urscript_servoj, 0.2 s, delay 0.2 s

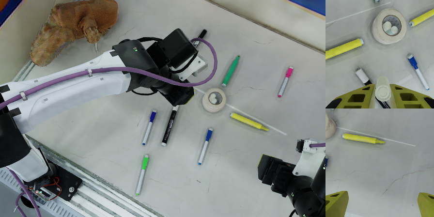R joints 14 71 59 -43 1 0, 317 -233 168, 54 13 -83, 23 -97 0, 75. L joints -28 105 86 -45 14 -11, 372 59 129, 25 -41 -88, -38 -88 30, 14. Camera 148 2 758, 24 13 -96, 48 -88 0
servoj([0.2421, 1.2368, 1.0238, -0.7554, 0.0091, 0.0073]) # right
rq_move(51) # right
servoj([-0.4934, 1.8378, 1.5068, -0.7879, 0.2450, -0.1835]) # left
rq_move(218) # left

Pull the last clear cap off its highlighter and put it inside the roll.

rq_move(50) # right
servoj([-0.6459, 2.2008, 1.9157, -0.7630, -0.0100, -0.0135]) # left
rq_move(255) # left
